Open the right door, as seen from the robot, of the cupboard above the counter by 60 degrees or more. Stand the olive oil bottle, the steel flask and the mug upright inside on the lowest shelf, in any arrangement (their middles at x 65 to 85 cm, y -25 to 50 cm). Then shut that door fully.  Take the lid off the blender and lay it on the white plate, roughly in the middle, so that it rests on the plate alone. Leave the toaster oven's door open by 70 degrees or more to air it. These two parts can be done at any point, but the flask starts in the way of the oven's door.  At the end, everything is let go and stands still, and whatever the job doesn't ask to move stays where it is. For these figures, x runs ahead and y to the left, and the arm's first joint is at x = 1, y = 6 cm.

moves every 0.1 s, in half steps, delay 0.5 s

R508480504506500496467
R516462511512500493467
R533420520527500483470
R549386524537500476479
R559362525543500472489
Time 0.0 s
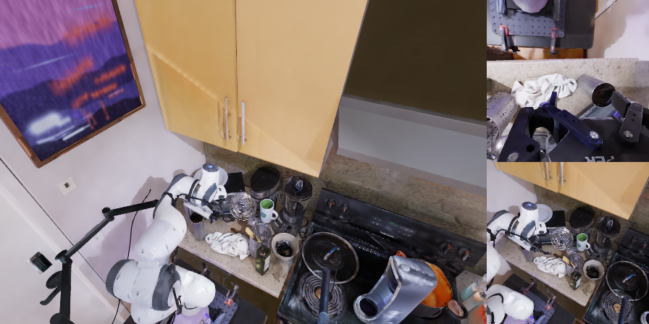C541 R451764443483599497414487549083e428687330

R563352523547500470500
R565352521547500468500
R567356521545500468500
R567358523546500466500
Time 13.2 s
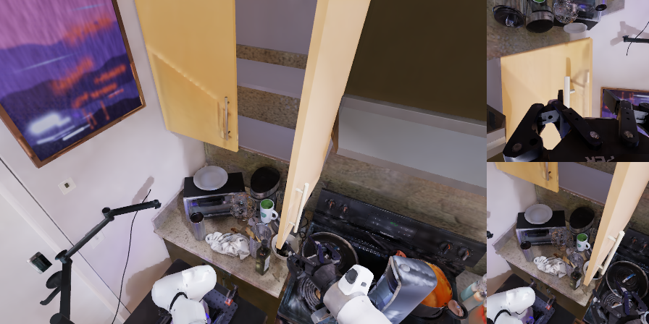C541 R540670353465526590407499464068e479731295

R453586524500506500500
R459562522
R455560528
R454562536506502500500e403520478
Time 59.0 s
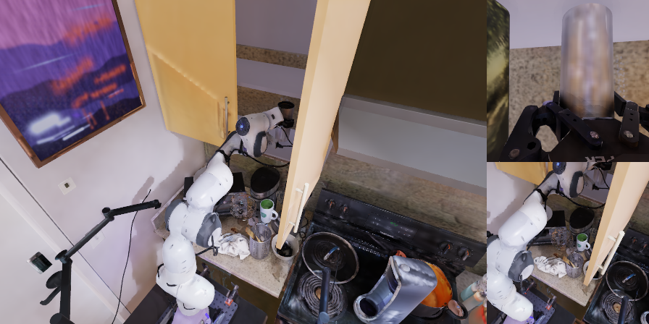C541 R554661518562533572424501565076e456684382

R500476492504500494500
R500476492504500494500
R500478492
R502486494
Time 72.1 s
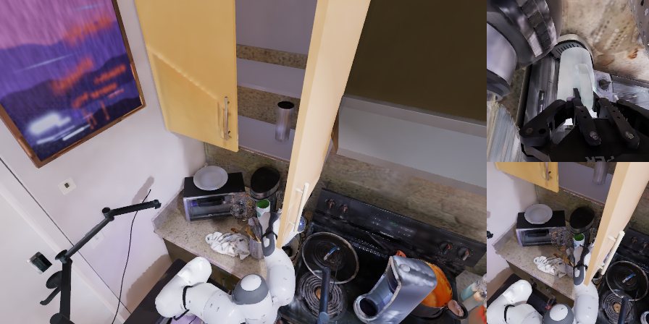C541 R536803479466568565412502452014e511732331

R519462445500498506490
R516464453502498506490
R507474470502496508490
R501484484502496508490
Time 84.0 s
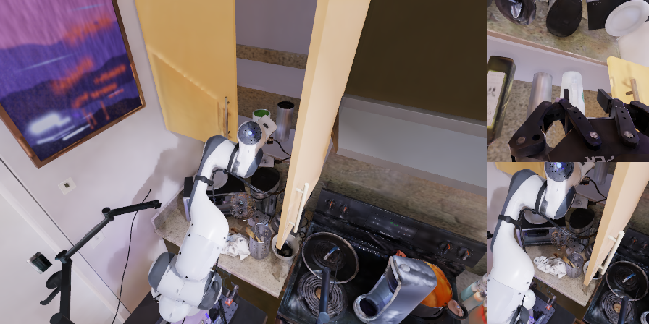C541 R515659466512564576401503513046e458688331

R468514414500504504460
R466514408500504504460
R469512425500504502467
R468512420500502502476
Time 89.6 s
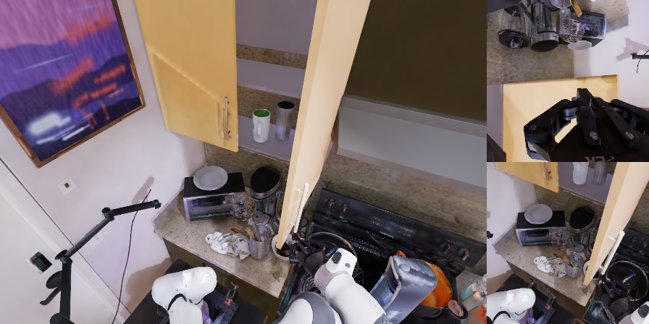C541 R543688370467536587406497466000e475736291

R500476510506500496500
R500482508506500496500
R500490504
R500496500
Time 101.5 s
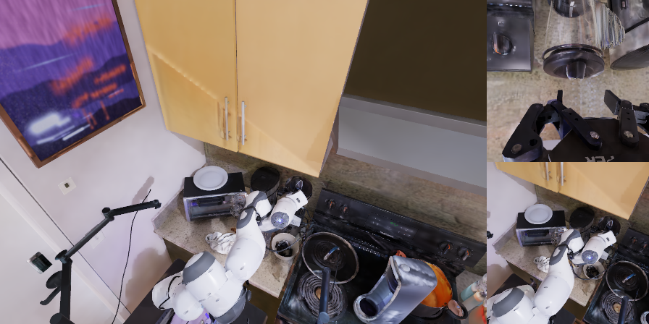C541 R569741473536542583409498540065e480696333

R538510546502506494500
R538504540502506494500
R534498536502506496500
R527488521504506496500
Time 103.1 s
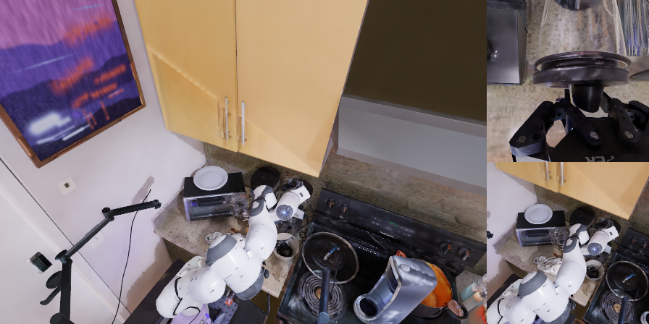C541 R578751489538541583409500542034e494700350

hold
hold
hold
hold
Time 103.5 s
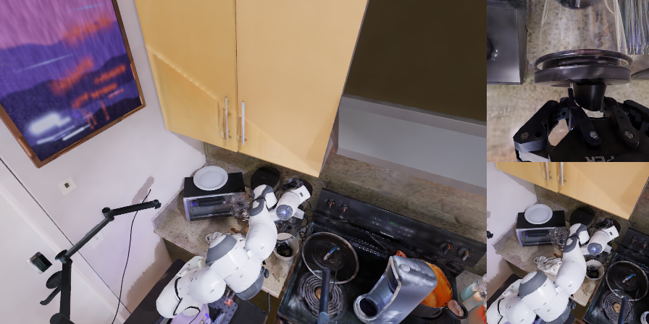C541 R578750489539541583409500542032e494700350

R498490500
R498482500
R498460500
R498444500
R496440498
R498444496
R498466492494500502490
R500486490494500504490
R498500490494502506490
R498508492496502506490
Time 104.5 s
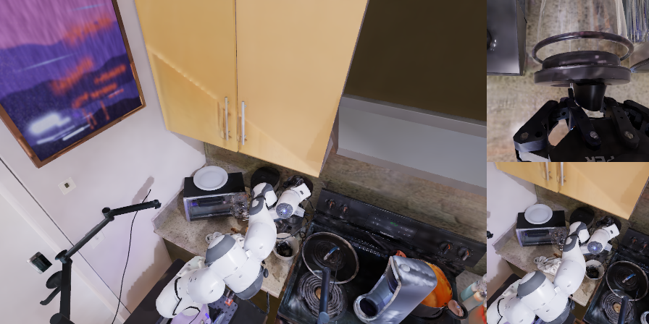C541 R578745490539538584409500542032e493700350

R498508492496502506490
R498508492496502506490
R498506494496502506490
R500504494
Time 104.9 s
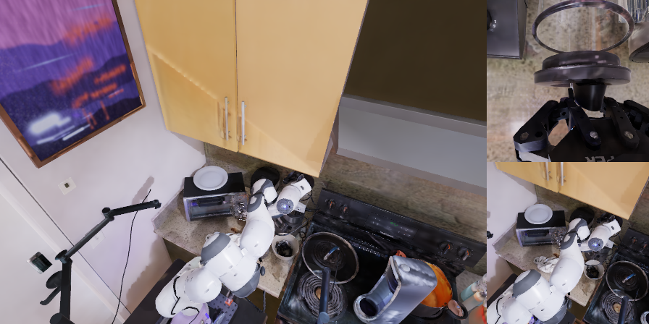C541 R578738490539538584409502541032e490697350

hold
hold
hold
hold
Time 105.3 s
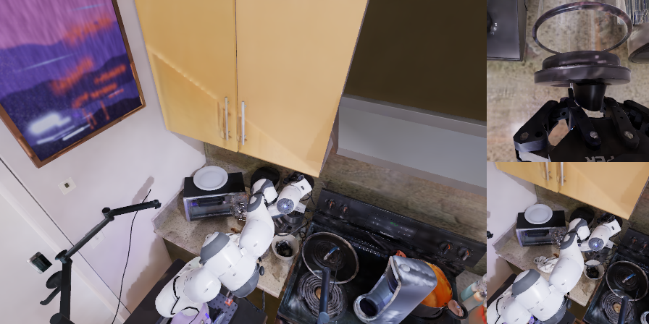C541 R578739490539539583409500542032e489697350

hold
hold
R476496499
R452492496
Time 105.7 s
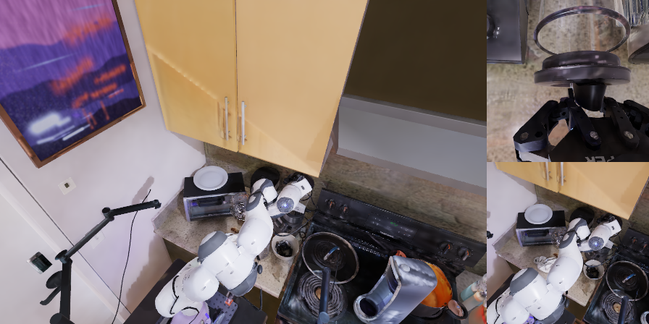C541 R578739489539541582410500543032e487695350

R426490497500498498490
R410492496
R404496496500500498490
R428502495
R430504501500500498490
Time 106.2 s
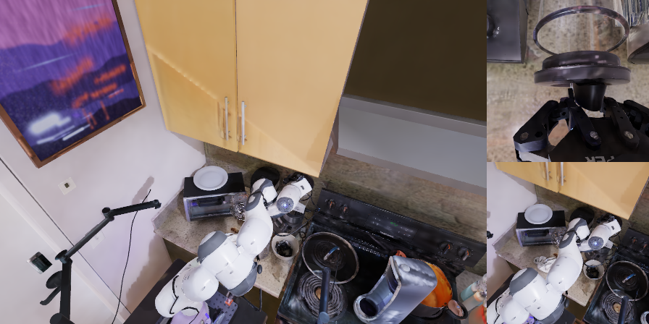C541 R577738489538541583409500542032e487695350

R428504509500498498490
R417502514502494498490
R437500511
R437502517502496500490
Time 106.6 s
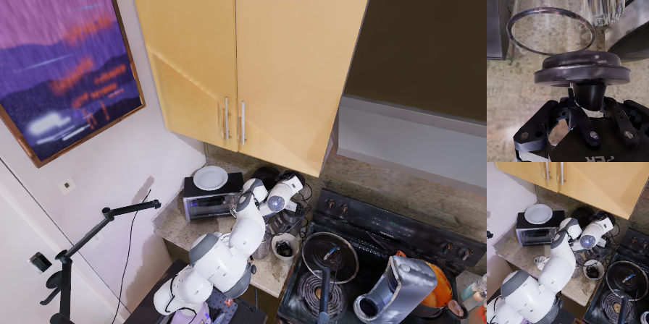C541 R562736490536541584408500539032e481692347

R433502523502494500490
R423502531504492500490
R437502525504494498490
R437502527504494498490
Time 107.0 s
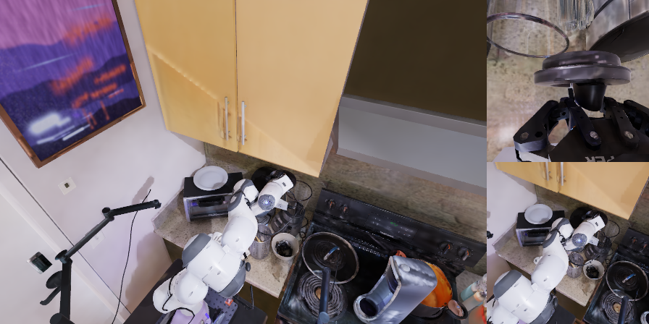C541 R552736492533542585407500536032e477690346

R431502531504492500490
R420500538506490500490
R434498533506492500490
R432500535506492500490
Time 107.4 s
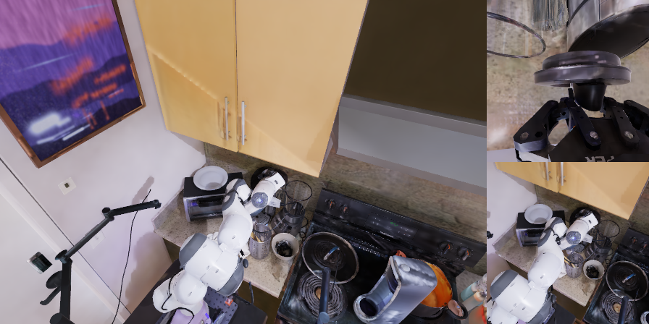C541 R541737496528543586405500531032e475689347

R430500535506490500490
R420500540506488500490
R434498533506492500490
R432498533506492500490
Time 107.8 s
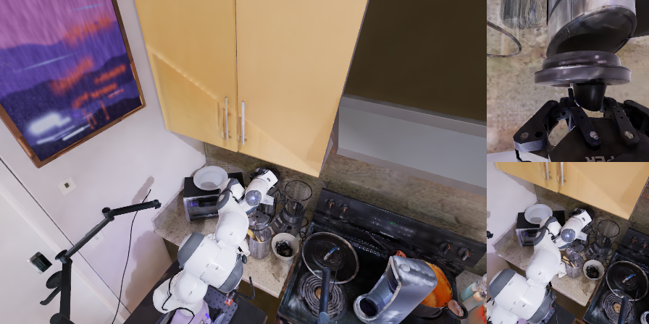C541 R531738501524543587403501526032e475689348

R430498535506490500490
R420498540506488502490
R436498533506492502490
R436500533506492502490
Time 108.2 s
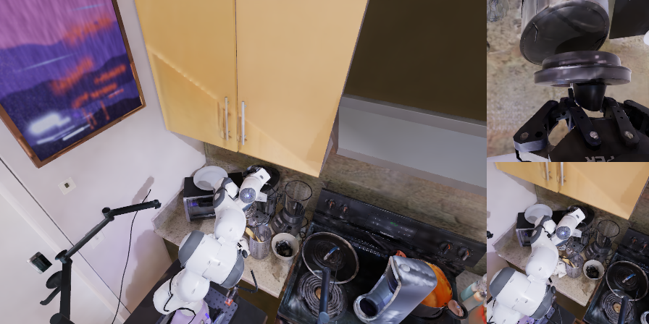C541 R520739507518543589402501519032e475688351

R434502535504492500490
R426502541504490500490
R440500535506492500490
R440500537506492500490
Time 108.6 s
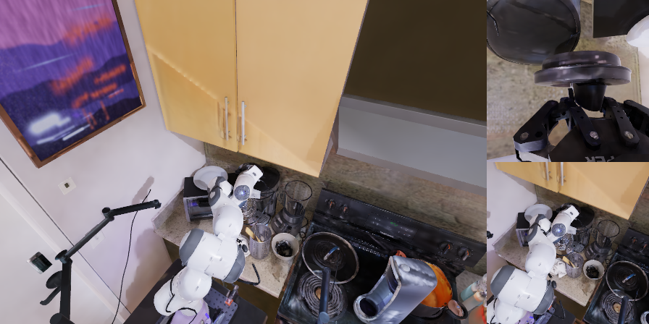C541 R509740512512543590401501513032e476688353

R438498539506492502490
R430496545506490502490
R444492540506492500490
R442492541506492500490
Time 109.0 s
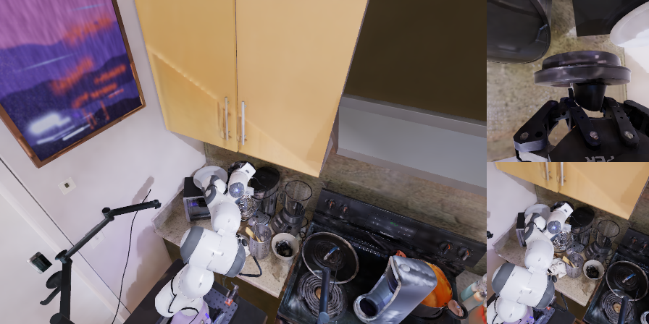C541 R497741517506543590400501506032e476688357

R440492543504492500490
R430494549504490500490
R444492542504492500490
R440494543504492500490
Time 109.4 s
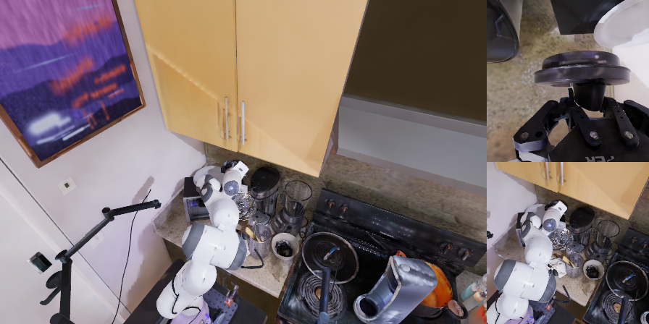C541 R486742522500543590400500500032e477689361

R438496543506492500490
R430498549506488502490
R446496540506492500490
R447510532506486500490
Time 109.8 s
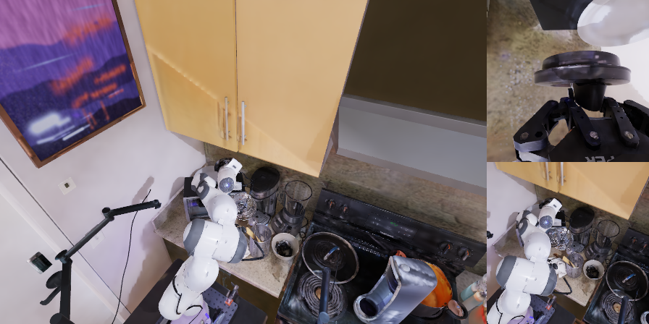C541 R475743527494543590400500493032e477689367

R445526524506482500490
R447532518506478500490
R450548508508472500490
R456562498508468502490
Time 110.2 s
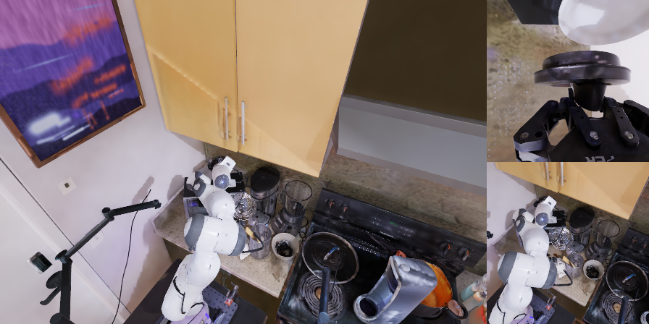C541 R465744533488543590401500487032e477689372

R458574490508466502490
R462582496508470504490
R466578504508476506490
R467570513508482506490
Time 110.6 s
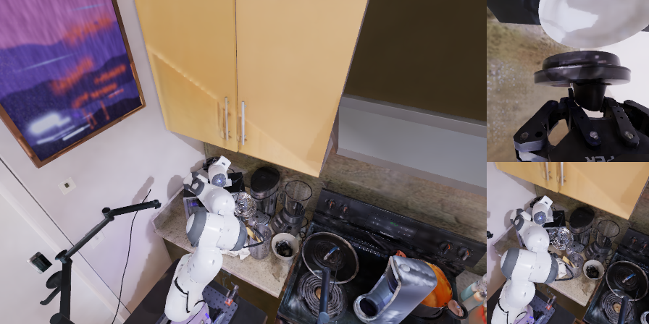C541 R456749535482544588402500480032e479692377

R473546515510488504490
R479536517510492502490
R485528517510494500490
R489526518510496500490
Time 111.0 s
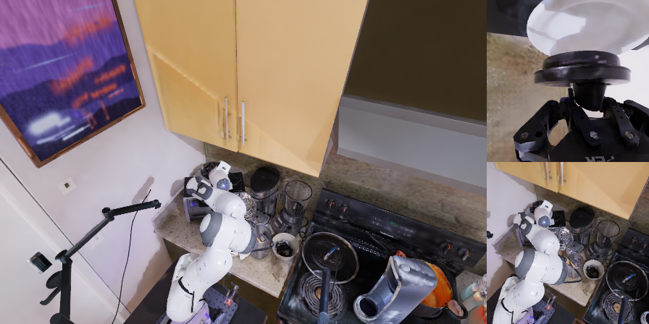C541 R453759534472545585405501469032e489698380

R491524518510498500490
R493520518510498500490
R493518516508498498490
R495518516508498498490
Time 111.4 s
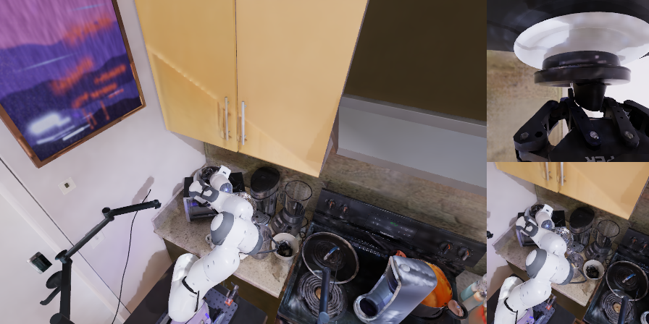C541 R450768534467544583407498464032e495705384

R497518514508498498490
R497516514510498498490
R497510514510498498490
R495506514510498500490
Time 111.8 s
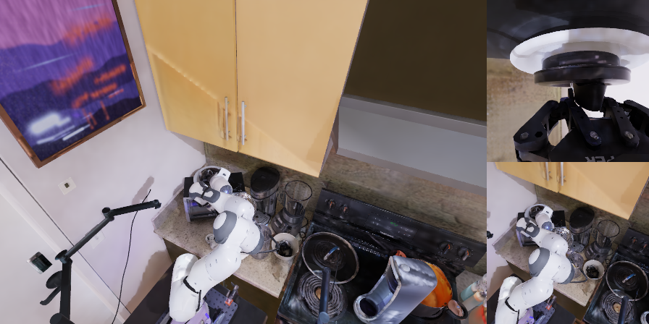C541 R449771535466544583407498463032e497708386

R495502514508498500490
R495500514508498498490e511520515
R495500514508498498490
R495500512508500498490
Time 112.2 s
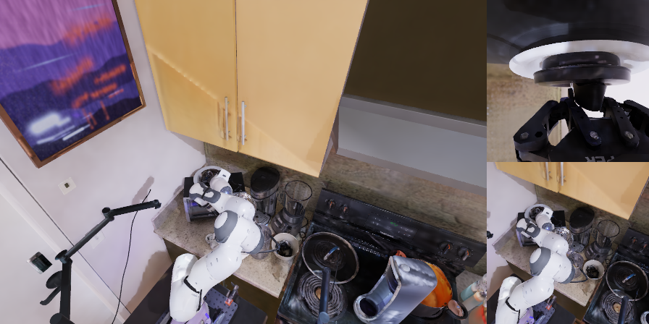C541 R449774535466544583407498463032e497709387

R495500512
R496500508
R498500506
R502498502
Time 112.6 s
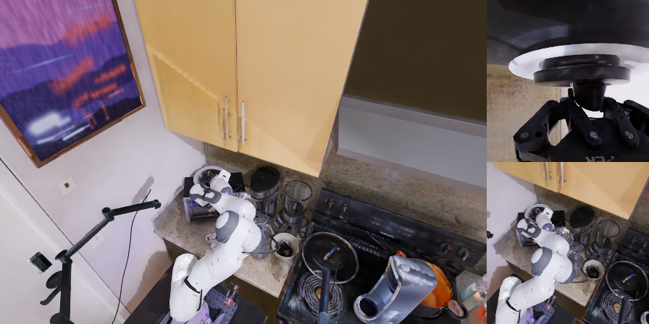C541 R449774535466543583407499462032e498710387

R504498500
R504498498
hold
hold
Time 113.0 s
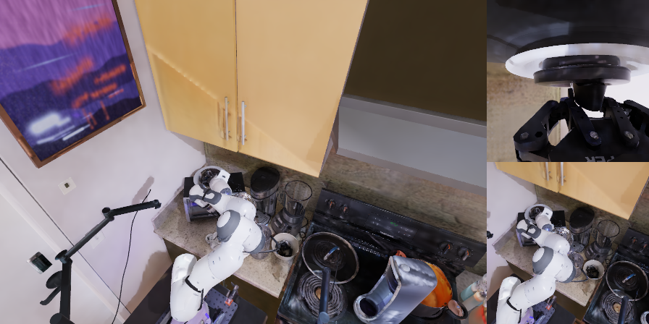C541 R448775537466541585407500463032e499712389

hold
hold
hold
hold
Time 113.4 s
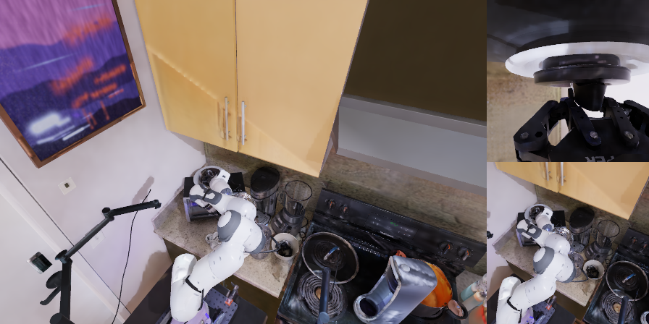C541 R448774537466540585407500463032e499713390

R500500496498500500524
R500500496498500500524
R498500496498498500524
R498500496498498500517
R496502496498498500508
R496504496
R496506496
R496504496
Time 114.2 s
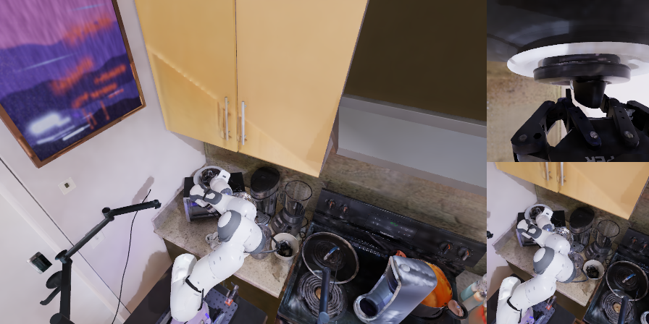C541 R449774537466540585407500463048e499713389

R498504498
hold
hold
hold
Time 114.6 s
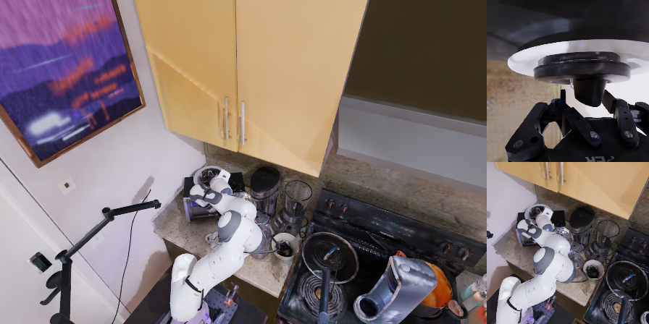C541 R449774537466540585407500463056e499713389

R504482490
R509462482
R509442474494502498500
R511434470486504495500
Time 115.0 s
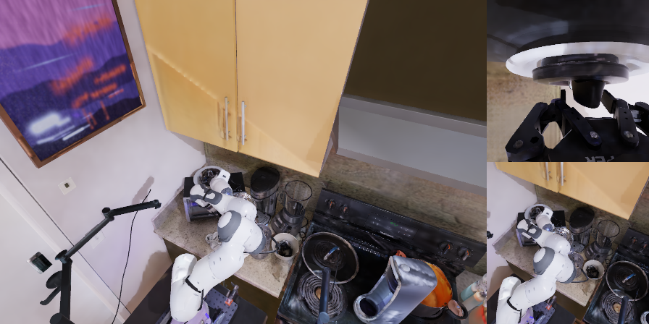C541 R448774537465541584408500462056e500712389

R503456476470508491460
R495482486459512486460
R491504488451516482460
R492508492447518480460
R499508484447520478466
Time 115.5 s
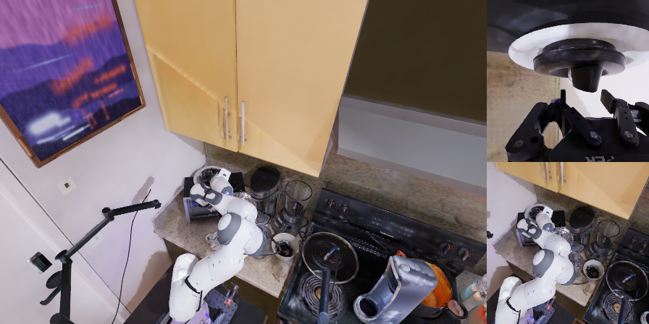C541 R449768535464540584408501461056e498709385

R505506476449522478475
R508508464451524480485
R508510454451524482494
R507514444451524484500
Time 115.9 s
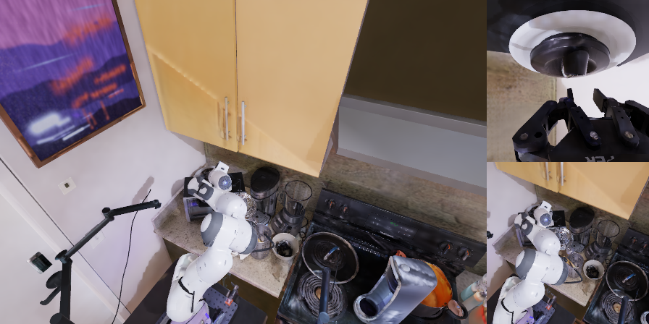C541 R447766531466556575408498460030e485696379

R507516436451522484500
R507512428454522488500
R505506424458520490500
R500494446472516495500
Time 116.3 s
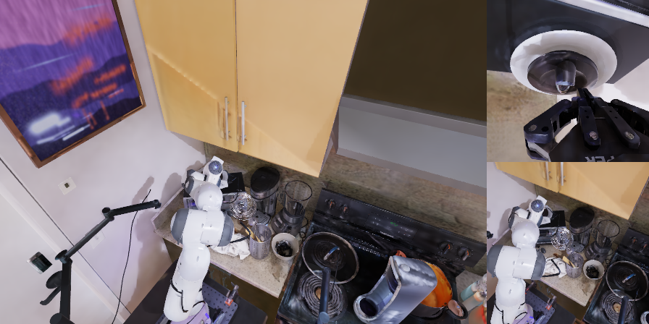C541 R445768525477577559406498466000e464685377

R496488452476514497500
R490484456478512499500
R488484457480512499500
R488482465484512501500
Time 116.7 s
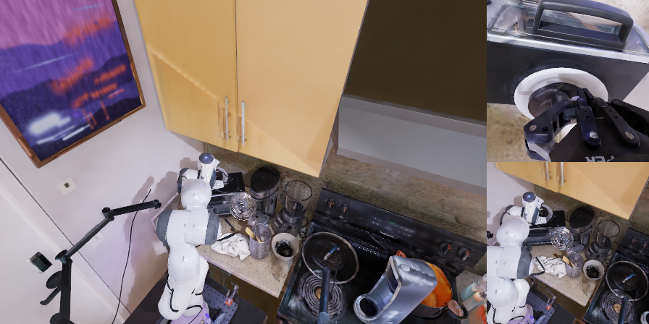C541 R446775513490593536403500474000e454683376

R487480471488510501500
R489478477492508502500
R489478483494508502500
R487478487494508504500
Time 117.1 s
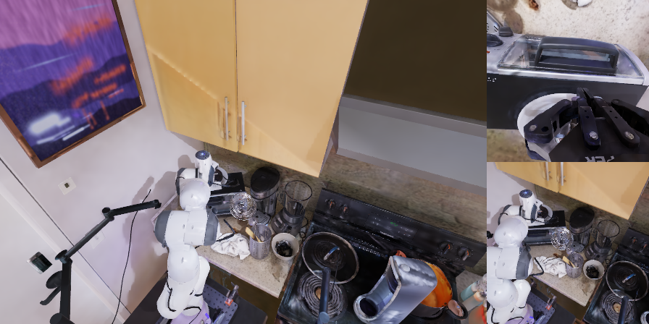C541 R448778504497598521402501480000e453682375

R485476487496506504500
R484476489496506504500
R484478491496506502500e504500492
R486476497500506502500
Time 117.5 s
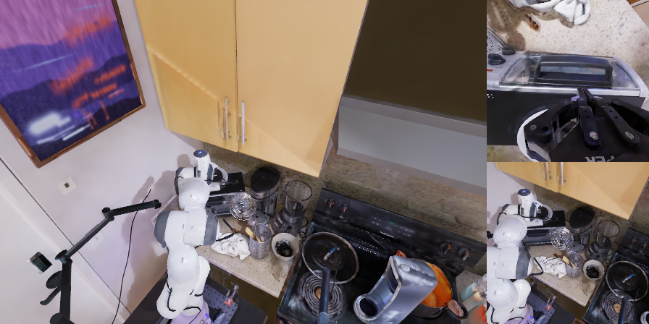C541 R448779498499599512401501483000e453682375

R486476503502506502500
R488474507504504504500
R488476509504504504500
R488476509504504504500
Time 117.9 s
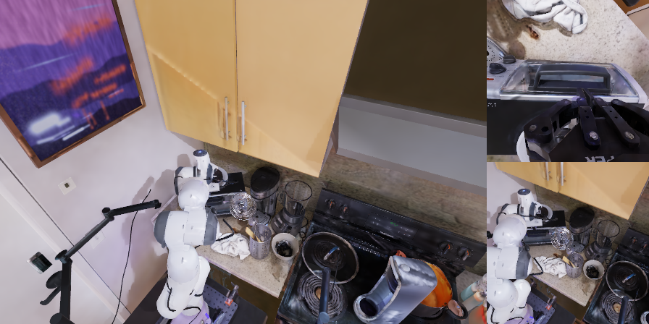C541 R448780495500600507401501484000e453682374

R488476509504504504500
R488478507504504504500
R488484503
R490490500
